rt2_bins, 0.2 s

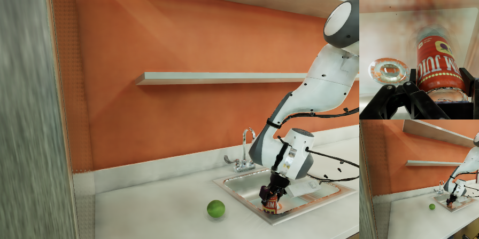R 526 -165 -31, 37 0 -93, 1 100 0, 57. Camera -52 452 434, 92 -36 -14, -37 -93 -4

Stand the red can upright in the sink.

0 128 128 121 128 128 128 203
